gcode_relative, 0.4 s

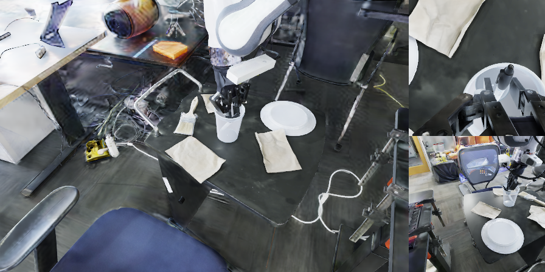R 634 11 94, -22 9 -97, 42 91 -1, 28. Camera 427 585 599, 34 -63 -70, -88 -47 0

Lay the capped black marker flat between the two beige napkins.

G91 G1 X0.4 Y-0.3 Z0.5 A0.1 B0.1 C0.0 S0.0
